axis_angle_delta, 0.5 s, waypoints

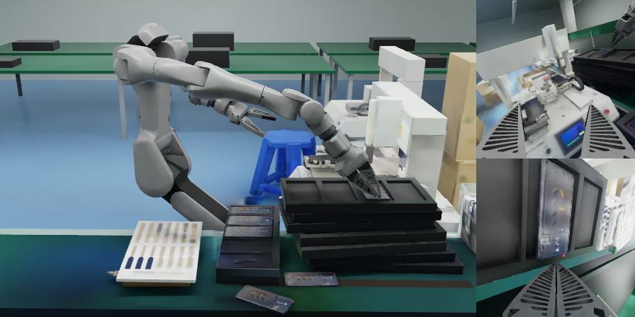R 854 -201 263, 63 11 -77, 70 35 63, 0. L 367 255 307, 94 -1 -35, -11 -96 -27, 119. Camera 948 -1736 922, -32 88 -34, 94 34 0

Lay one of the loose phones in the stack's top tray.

right position: -0.4 0.7 -1.1; rotation: -0.30 0.94 -0.17 0.4
